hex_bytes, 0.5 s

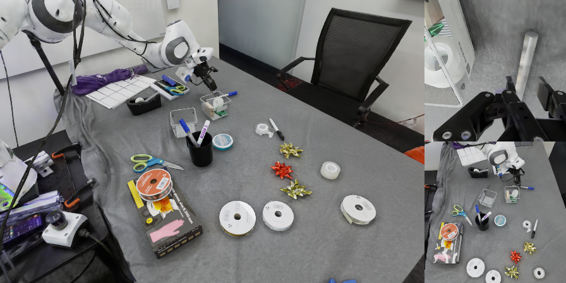R -16 580 982, 42 91 -1, -35 18 92, 32. Camera 618, -3 67 74, 100 5 0

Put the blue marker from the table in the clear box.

81881089E800800800A24
